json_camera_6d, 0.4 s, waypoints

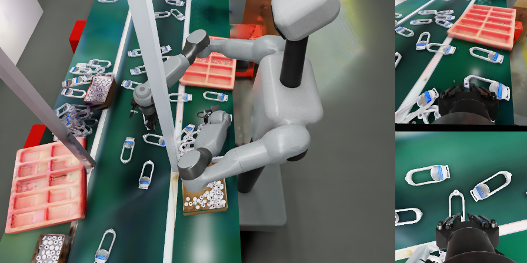R -228 -8 1394, 0 51 86, 23 -84 49, 19. L 62 -83 1459, -15 -16 98, 97 -20 12, 17. Camera 1272, 0 -51 -86
{"right": {"position": [-0.228, -0.008, 1.394], "rotation": [-0.973, -0.197, 0.120, 0.230, -0.839, 0.493], "gripper": 0.019}, "left": {"position": [0.062, -0.083, 1.459], "rotation": [-0.174, -0.967, -0.184, 0.973, -0.198, 0.121], "gripper": 0.017}}

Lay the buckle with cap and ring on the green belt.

{"right": {"position": [-0.228, -0.012, 1.390], "rotation": [-0.972, -0.201, 0.119, 0.233, -0.838, 0.494], "gripper": 0.020}, "left": {"position": [0.062, -0.083, 1.459], "rotation": [-0.173, -0.968, -0.183, 0.973, -0.197, 0.122], "gripper": 0.003}}
